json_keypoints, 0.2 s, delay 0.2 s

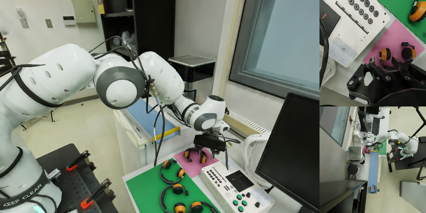R 687 -229 55, 2 0 -100, -40 92 -1, 59. Camera 106 -503 697, 59 64 -50, 73 -68 -1
{"arm": {"points": [685.0, -229.0, 175.5, 702.7, -265.6, 55.9, 671.2, -193.3, 55.1]}}

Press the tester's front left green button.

{"arm": {"points": [615.1, -270.7, 243.5, 620.3, -309.5, 123.4, 608.7, -231.3, 123.6]}}
